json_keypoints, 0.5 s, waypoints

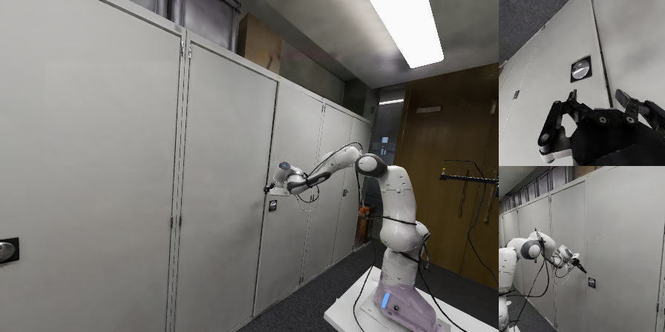R 740 92 554, 59 -35 -73, 51 86 1, 88. Camera -140 973 867, 80 -59 -9, -58 -81 9
{"arm": {"points": [669.1, 133.1, 640.7, 713.0, 45.2, 553.3, 767.7, 137.8, 553.9]}}

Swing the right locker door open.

{"arm": {"points": [677.5, 107.7, 641.7, 720.1, 20.9, 552.6, 773.6, 114.3, 552.1]}}
